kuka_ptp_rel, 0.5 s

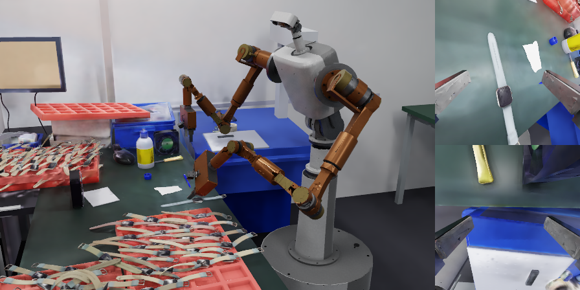R joints 136 -76 -61 -115 13 143 -3, 351 -455 96, -1 1 -100, -3 -100 -1, 84. L joints 28 71 -37 -101 -27 63 -71, 508 92 80, 43 -52 -73, -24 -85 47, 84. Camera 968 1679 860, -32 -88 -34, -94 34 0

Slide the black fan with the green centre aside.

L: PTP_REL {A1 -5.53, A2 -2.59, A3 5.21, A4 1.16, A5 -5.01, A6 2.22, A7 -5.59}
